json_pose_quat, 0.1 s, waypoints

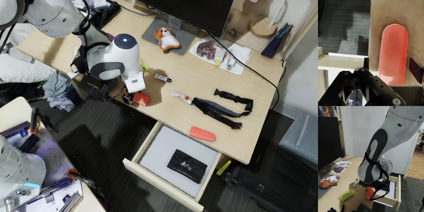R 493 12 26, -2 -1 -100, 92 38 -2, 65. Camera 231 -433 931, 30 34 -89, 74 -67 0
{"arm": {"position": [0.493, 0.012, 0.026], "rotation": [0.004, -0.557, -0.831, 0.010], "gripper": 0.065}}

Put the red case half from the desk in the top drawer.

{"arm": {"position": [0.500, 0.014, 0.014], "rotation": [0.003, -0.554, -0.832, 0.002], "gripper": 0.026}}
